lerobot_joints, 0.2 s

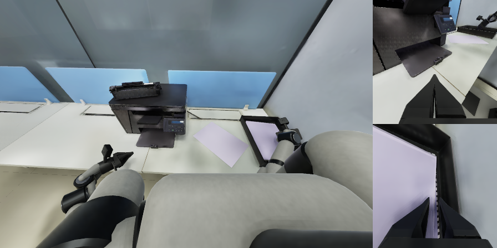R joints 3 5 43 -100 -52 34 -43, 487 -576 35, 56 -47 -68, -10 -86 50, 21. L joints 46 23 53 -120 27 1 -82, 335 351 68, 69 -67 -26, -69 -72 1, 0. Torso joints 593. Base. Camera 61 60 574, 70 0 -71, 0 -100 0
{"right_j1.pos": 2.8, "right_j2.pos": 5.2, "right_j3.pos": 42.6, "right_j4.pos": -100.2, "right_j5.pos": -51.8, "right_j6.pos": 33.6, "right_j7.pos": -43.4, "right_grip.pos": 23, "left_j1.pos": 46.4, "left_j2.pos": 23.0, "left_j3.pos": 52.9, "left_j4.pos": -120.4, "left_j5.pos": 27.3, "left_j6.pos": 0.8, "left_j7.pos": -82.3, "left_grip.pos": 0, "t1.pos": 592.5, "forward.pos": 0.0, "left.pos": 0.0, "turn_left.pos": 0.0}

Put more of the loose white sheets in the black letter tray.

{"right_j1.pos": 3.6, "right_j2.pos": 4.5, "right_j3.pos": 41.9, "right_j4.pos": -103.7, "right_j5.pos": -53.5, "right_j6.pos": 35.8, "right_j7.pos": -45.8, "right_grip.pos": 24, "left_j1.pos": 46.4, "left_j2.pos": 23.0, "left_j3.pos": 52.9, "left_j4.pos": -120.4, "left_j5.pos": 27.3, "left_j6.pos": 0.8, "left_j7.pos": -82.3, "left_grip.pos": 0, "t1.pos": 592.5, "forward.pos": 0.0, "left.pos": 0.0, "turn_left.pos": 0.0}
